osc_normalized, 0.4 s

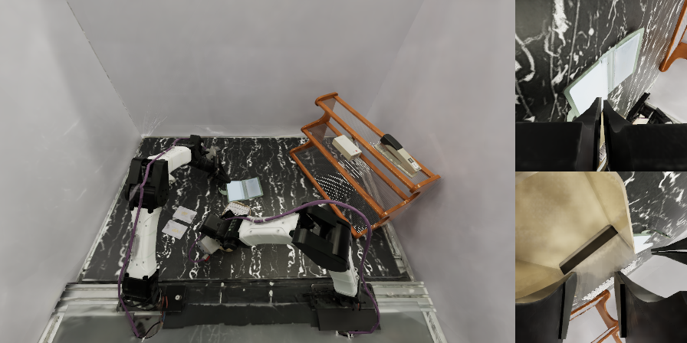R 253 59 52, 55 20 -81, 57 62 54, 43. L 450 95 43, 9 -76 -64, 9 -64 76, 0. Camera -110 -20 812, 62 -2 -79, -1 -100 1

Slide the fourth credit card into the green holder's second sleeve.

[0.000, 0.000, 0.000, 0.003, -0.004, -0.002, 0.06, 0.000, 0.000, 0.000, 0.000, 0.000, 0.000, 1.00]
